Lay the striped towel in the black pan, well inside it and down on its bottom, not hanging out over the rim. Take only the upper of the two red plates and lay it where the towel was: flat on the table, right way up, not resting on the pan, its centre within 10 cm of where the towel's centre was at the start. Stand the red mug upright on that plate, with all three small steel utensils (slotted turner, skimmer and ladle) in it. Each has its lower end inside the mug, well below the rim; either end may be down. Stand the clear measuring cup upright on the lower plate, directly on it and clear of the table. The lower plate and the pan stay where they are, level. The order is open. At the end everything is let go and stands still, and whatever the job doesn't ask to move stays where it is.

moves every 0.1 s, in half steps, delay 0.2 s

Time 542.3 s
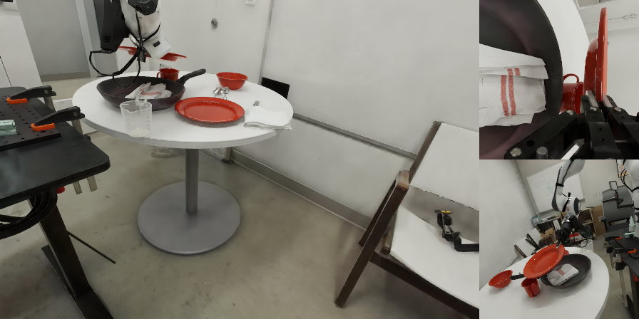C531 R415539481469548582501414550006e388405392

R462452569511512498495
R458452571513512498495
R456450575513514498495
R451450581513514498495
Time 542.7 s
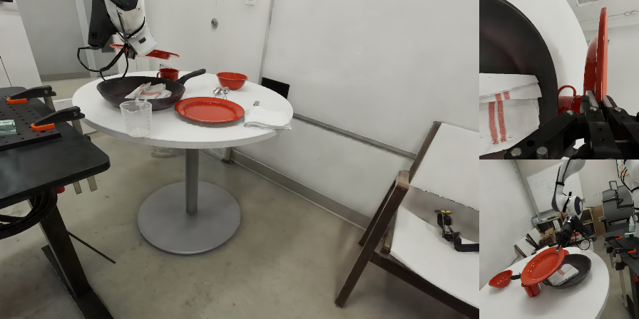C531 R405539487472548583503414551006e384404394

R461452572512512499495
R459450575513512498495
R457450579513514498495
R450450587513514498495
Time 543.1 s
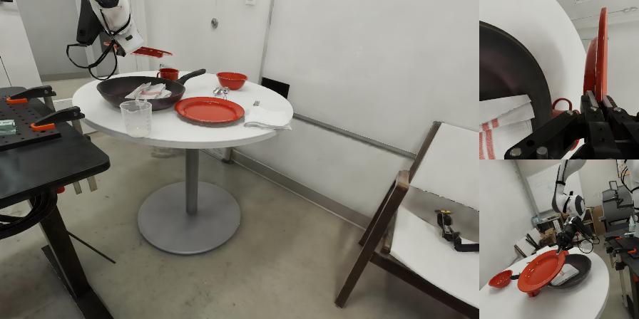C531 R396538493475548584504414551006e380403397

R462450576513512498495
R457450579514512500495
R457450584514514500495
R448452592514516500495
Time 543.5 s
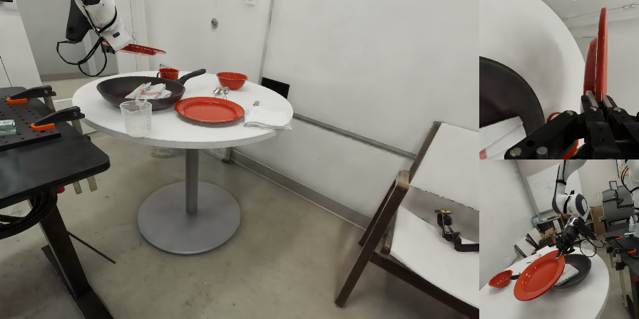C531 R386538499479548585506414550006e377403400

R462452583514512500495
R458456588514512500495
R458458595514514500495
R452460604514516500495
